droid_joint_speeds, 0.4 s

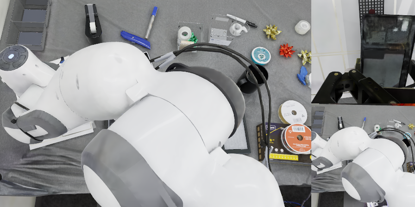R joints 26 42 21 -107 -19 146 -45, 430 468 58, -2 5 -100, -98 -20 1, 76. Camera 154 182 899, 35 -7 -93, -1 -100 7

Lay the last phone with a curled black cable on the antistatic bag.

[0.00, 0.12, -0.01, 0.05, -0.07, 0.04, -0.06, 0.59]
